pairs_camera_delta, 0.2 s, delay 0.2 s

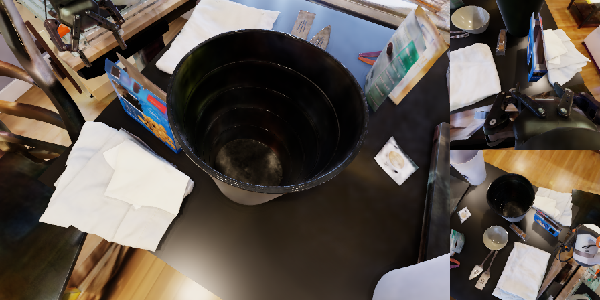R -263 -208 551, 38 76 52, -66 62 -42, 84. Camera 537, 2 -45 -89

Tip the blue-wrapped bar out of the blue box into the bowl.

position x=-2 y=+15 z=+3 rotation rx=+1.3 ry=+0.4 rz=+2.4
